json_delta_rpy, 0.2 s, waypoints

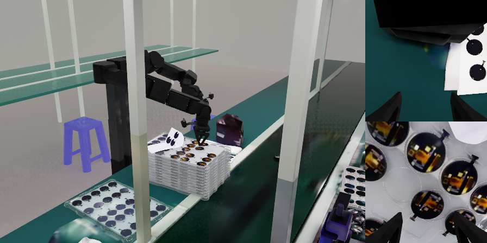R 595 -161 199, -9 -9 -99, -65 76 -1, 57. L 356 317 166, 51 8 -86, 18 -98 1, 56. Camera 1376 -1470 861, -52 78 -34, 83 56 0

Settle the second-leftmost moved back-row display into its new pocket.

{"right": {"position": {"x": -0.2, "y": 0.0, "z": -3.1}, "rotation": {"roll": 0.0, "pitch": 0.1, "yaw": 0.3}, "grip": 0.56}, "left": {"position": {"x": 0.2, "y": -0.1, "z": 0.0}, "grip": 0.57}}
